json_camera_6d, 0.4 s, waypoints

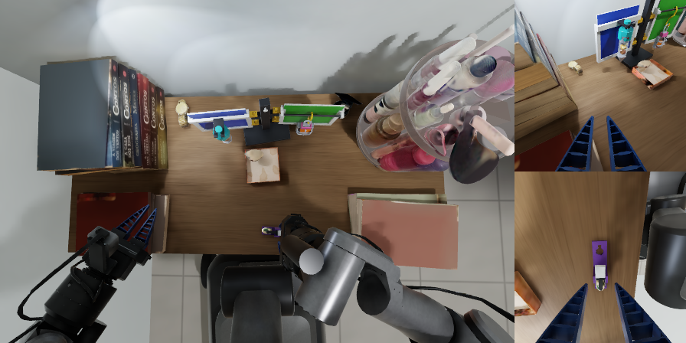R 60 165 629, -16 6 98, -6 100 -7, 35. L -247 94 559, 39 -75 54, 91 42 -8, 16. Camera 700, -5 -7 -100
{"right": {"position": [0.060, 0.165, 0.629], "rotation": [0.984, 0.075, 0.160, -0.064, 0.995, -0.072], "gripper": 0.035}, "left": {"position": [-0.247, 0.094, 0.559], "rotation": [0.168, -0.517, -0.839, 0.905, 0.418, -0.076], "gripper": 0.016}}

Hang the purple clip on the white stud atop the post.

{"right": {"position": [0.055, 0.166, 0.667], "rotation": [0.984, 0.076, 0.160, -0.066, 0.995, -0.069], "gripper": 0.034}, "left": {"position": [-0.247, 0.094, 0.559], "rotation": [0.168, -0.517, -0.839, 0.905, 0.418, -0.076], "gripper": 0.016}}
